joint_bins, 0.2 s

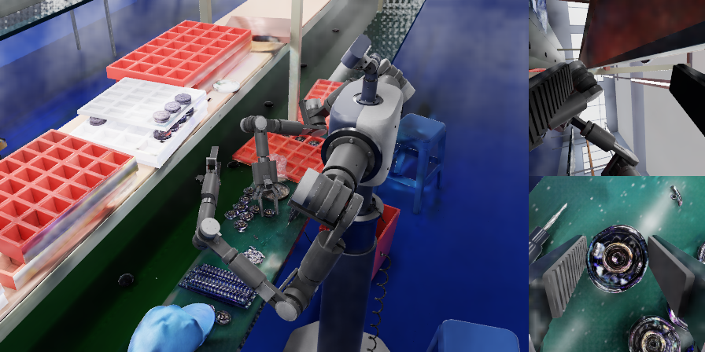R joints -49 81 43 -89 67 99 -66, 319 -10 47, -29 42 -86, 82 57 1, 47. L joints 70 88 -81 -99 -100 58 -24, 467 100 330, 29 -91 31, -7 30 95, 73. Camera -258 1455 1289, 31 -76 -56, -93 -38 0

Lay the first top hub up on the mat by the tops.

128 127 128 128 128 127 128 121 128 128 128 128 128 128 128 254
